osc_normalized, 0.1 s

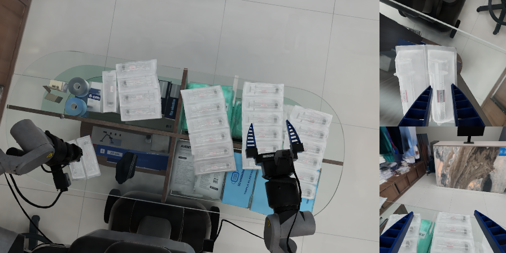R 438 -322 208, 93 25 -27, 25 -97 -2, 102. L 230 299 21, -23 -11 -97, -42 91 -1, 28. Camera 362 -84 1259, 4 0 -100, 15 -99 1

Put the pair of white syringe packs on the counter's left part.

[-0.028, 0.022, -0.025, -0.004, 0.021, 0.108, -0.22, 0.001, 0.000, -0.006, -0.001, 0.000, 0.013, 0.09]
